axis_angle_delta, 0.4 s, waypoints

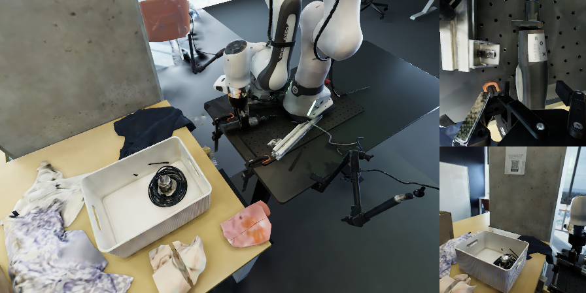R 278 -51 156, -11 3 -99, 21 98 0, 74. Camera 669 495 868, -28 -53 -80, -88 47 0

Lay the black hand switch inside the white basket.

position: 0.2 -0.1 -2.4; rotation: -0.35 0.88 -0.32 0.6; gripper: 7.4
